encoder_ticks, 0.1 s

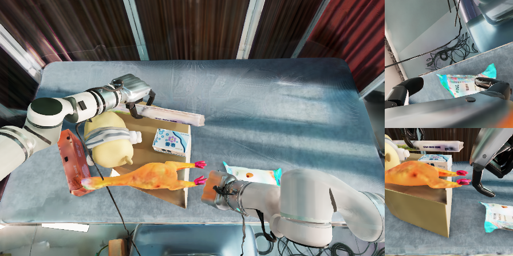R joints 66 -61 70 -119 90 69 -163, 276 -114 246, -28 -48 -83, 40 73 -56, 72, tips 1 83 130, -8 142 145, -16 79 91, -33 80 78, -49 79 65. L joints -89 -63 8 -60 -43 -18 88, 565 125 255, -18 -17 -97, 90 -43 -9, 37, tips -11 93 123, 4 123 150, 11 78 90, 26 80 78, 42 87 67. Camera 180 -25 856, 47 1 -88, -3 -100 -2
2793,1357,2842,693,3071,2836,196,72,1,83,130,-8,142,145,-16,79,91,-33,80,78,-49,79,65,1032,1326,2137,1361,1561,1839,3044,37,-11,93,123,4,123,150,11,78,90,26,80,78,42,87,67

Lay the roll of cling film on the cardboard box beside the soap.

2793,1357,2842,693,3071,2836,196,70,0,83,130,-8,143,145,-16,79,91,-33,80,78,-49,79,65,1053,1314,2112,1354,1560,1855,3068,0,-11,93,123,4,123,150,11,78,90,26,80,78,42,87,67
